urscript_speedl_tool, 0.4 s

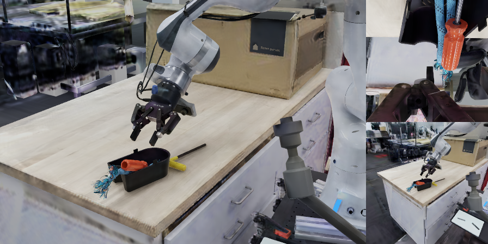R -107 491 1050, -42 63 -66, 84 0 -54, 59. Camera 620, 0 39 92, 100 0 0

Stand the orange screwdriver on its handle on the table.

speedl(in_tool([0.001, 0.001, 0.066, 0.01, 0.02, 0.01]), a=5)
rq_move(87)
